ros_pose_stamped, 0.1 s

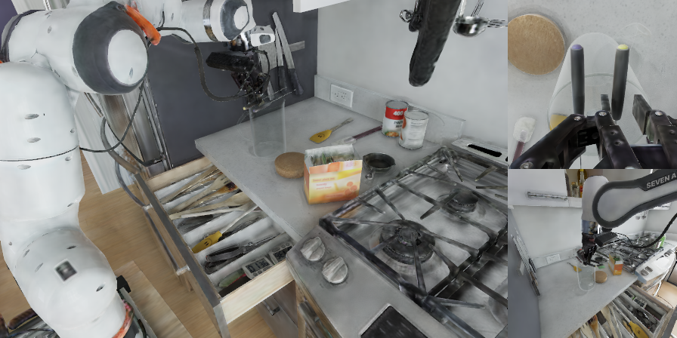R 641 245 218, 18 3 -98, -16 99 0, 27. Camera 48 -482 591, 50 66 -56, 75 -66 -10
pose: {position: {x: 0.6411, y: 0.2454, z: 0.2185}, orientation: {x: -0.081, y: 0.992, z: 0.008, w: 0.091}}
gripper: {position: 0.0268}

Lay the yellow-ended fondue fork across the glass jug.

pose: {position: {x: 0.6404, y: 0.2446, z: 0.2287}, orientation: {x: -0.081, y: 0.993, z: 0.005, w: 0.090}}
gripper: {position: 0.0270}
